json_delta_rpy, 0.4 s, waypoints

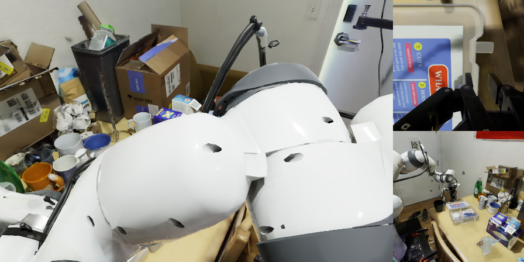R 606 331 37, -4 -16 -99, 27 95 -16, 27. Camera 214 420 673, 39 -70 -60, -88 -48 0

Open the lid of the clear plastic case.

{"arm": {"position": {"x": -2.5, "y": -3.4, "z": -23.9}, "rotation": {"roll": 0.8, "pitch": 0.2, "yaw": -0.1}}}
